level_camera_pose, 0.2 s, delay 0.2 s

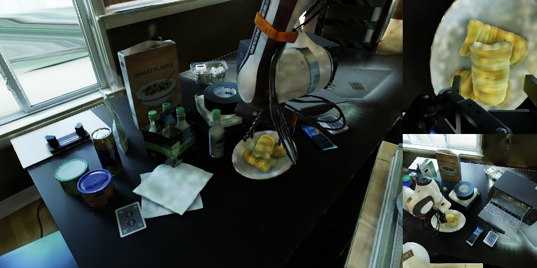R 170 461 585, 6 99 12, -89 -1 46, 78. Camera 545, -3 59 80, 100 4 0
R543615396506599512411499546078

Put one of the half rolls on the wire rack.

R542623397506599512410500544038
